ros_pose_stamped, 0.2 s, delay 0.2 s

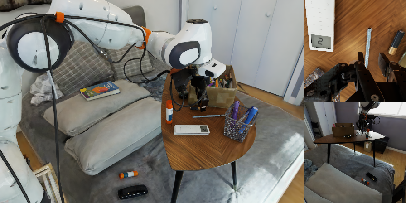R 684 -90 61, 14 -9 -99, 54 84 0, 25. Camera 131 -523 575, 47 66 -58, 81 -59 -2
pose: {position: {x: 0.6840, y: -0.0899, z: 0.0611}, orientation: {x: 0.280, y: 0.956, z: -0.022, w: 0.080}}
gripper: {position: 0.0254}

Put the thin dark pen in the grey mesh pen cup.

pose: {position: {x: 0.6827, y: -0.0871, z: 0.0447}, orientation: {x: 0.280, y: 0.956, z: -0.022, w: 0.083}}
gripper: {position: 0.0246}
